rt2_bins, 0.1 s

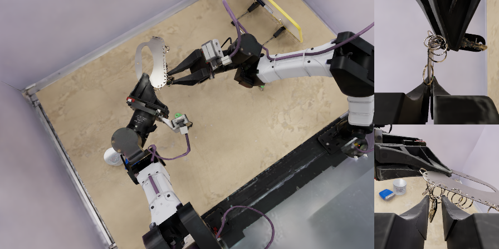R 413 137 233, 19 96 22, 93 -25 27, 19. L 437 192 247, 57 -82 5, -1 -7 -100, 2. Camera 159 252 809, 20 -14 -97, -55 -83 0

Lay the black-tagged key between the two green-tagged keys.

0 128 128 128 126 124 130 236 128 128 128 128 128 128 255
